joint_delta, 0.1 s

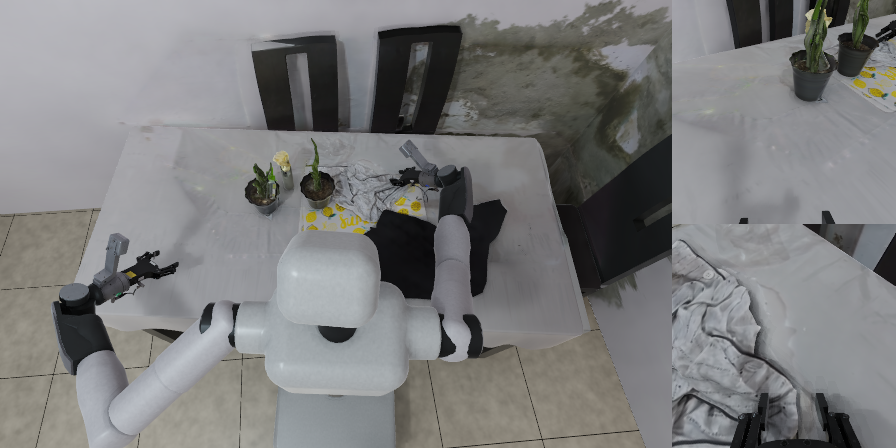R joints 47 15 -10 -35 -19 18 57, 651 -196 25, 48 52 -71, 73 -68 0, 44. L joints 63 46 -57 -90 -39 5 -66, 247 528 130, 69 -41 -60, -49 -87 4, 70. Camera -153 -2 1198, 45 2 -89, 4 -100 0

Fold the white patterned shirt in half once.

R507497500521500486495499
